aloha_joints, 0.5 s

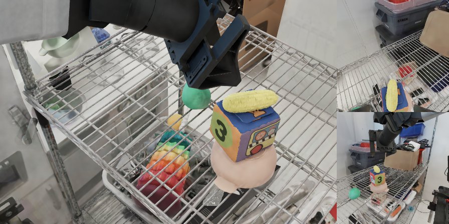R joints 8 120 101 -16 31 24, 572 6 255, 77 -42 -48, -51 -86 -7, 74. Camera 235 -228 605, 47 47 -75, 71 -71 0
[0.140, 2.087, 1.767, -0.278, 0.549, 0.422, 1.00]

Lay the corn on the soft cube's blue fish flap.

[0.165, 2.021, 1.688, -0.248, 0.571, 0.459, 1.00]
